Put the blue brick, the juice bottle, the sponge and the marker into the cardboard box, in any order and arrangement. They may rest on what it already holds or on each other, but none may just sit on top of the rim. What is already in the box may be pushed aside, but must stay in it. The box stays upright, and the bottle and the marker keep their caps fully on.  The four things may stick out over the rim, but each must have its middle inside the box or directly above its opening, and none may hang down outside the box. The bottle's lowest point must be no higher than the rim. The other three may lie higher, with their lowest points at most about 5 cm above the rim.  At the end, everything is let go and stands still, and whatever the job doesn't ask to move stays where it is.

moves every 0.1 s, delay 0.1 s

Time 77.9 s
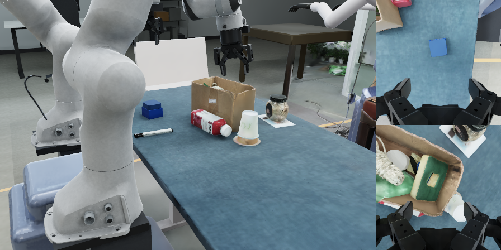C523 R543583548517598493588482456076e487481449 L458564590500600500411500455085e370474513

R474495454503473495500
R474495454503473495500
R475496455503474494500
R476496455503474493500
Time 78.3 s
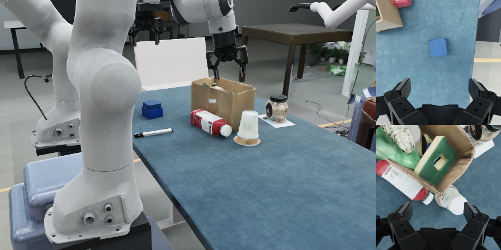C523 R536582537520598501596480481076e476473439 L458564590500600500411500455085e370474513

R479505461502474492500
R482515467502474491500
R486526476502474491500
R490533483501474491500
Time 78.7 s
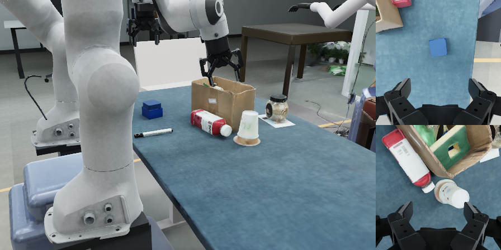C523 R531585526525596509596474506076e464469432 L458564590500600500411500455085e370474513

R495537489500474491500
R498538494500474491500
R499539500501474492500
R499539504501477493500
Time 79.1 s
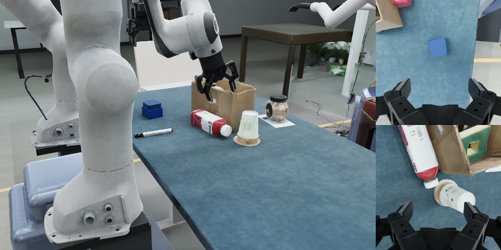C523 R529595521532593516588464530076e465469432 L458564590500600500411500455085e370474513

R498535506502482496500
R497530508501487498500
R498523511501490499500
R500517514502492498500
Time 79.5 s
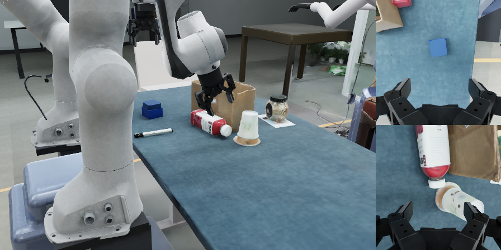C523 R529605519535591521579460546076e474471434 L458564590500600500411500455085e370474513

R500514516502493498500
R500513515502494499500
R500513514502494499500
R500513513502494499500
